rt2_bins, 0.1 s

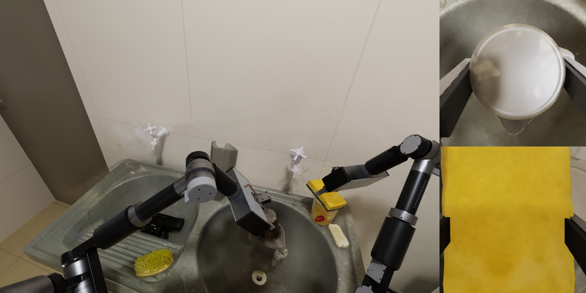R 639 -359 179, 38 25 -89, 30 -94 -14, 61. L 514 -128 208, 15 -60 -79, -97 -23 -1, 49. Base. Camera 139 0 704, 83 0 -56, 0 -100 0

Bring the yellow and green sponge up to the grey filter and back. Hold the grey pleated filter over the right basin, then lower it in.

0 128 119 132 120 127 127 75 128 128 128 128 128 128 137 128 128 128
